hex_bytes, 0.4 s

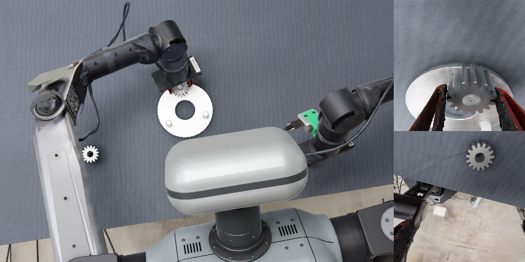R 270 1169 128, 2 96 -29, 92 9 38, 95. L -41 1282 324, 7 98 -17, 91 1 42, 42. Camera 1314, 0 99 17, 100 0 0

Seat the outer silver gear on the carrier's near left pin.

80080080080080080001E7DA7F96FF8047EC8046D2
